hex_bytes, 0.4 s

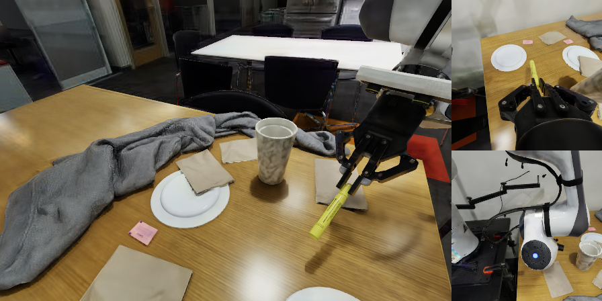R 201 290 270, -57 67 -48, -64 1 77, 17. Camera 396, -3 60 80, 100 5 0

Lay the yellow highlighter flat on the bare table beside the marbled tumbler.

6B078991E7D0A6C81CFFF
